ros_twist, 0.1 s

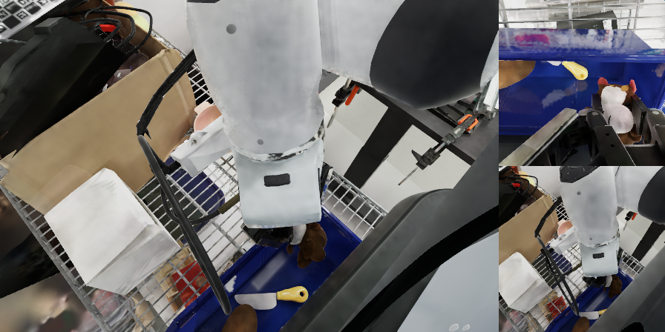R 767 82 183, -2 28 -96, -100 -6 1, 32. Camera 893 129 611, -30 -34 -89, -76 65 0

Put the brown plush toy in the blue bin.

twist: {linear: {x: 0.009, y: 0.040, z: -0.120}, angular: {x: -0.01, y: 0.02, z: -0.03}}
gripper: {position: 0.000}
